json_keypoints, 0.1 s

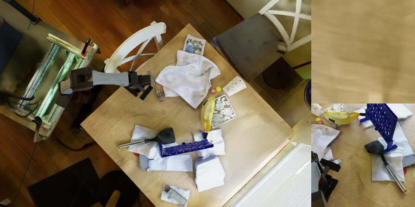R 298 221 24, 2 -3 -100, -19 -98 2, 54. Camera 531 114 1462, -3 4 -100, 88 47 0
{"arm": {"points": [295.2, 224.2, 144.4, 304.8, 257.3, 23.6, 290.5, 184.4, 25.4]}}

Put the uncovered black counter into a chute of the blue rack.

{"arm": {"points": [296.8, 223.9, 138.5, 307.7, 258.1, 18.2, 294.7, 185.2, 19.1]}}
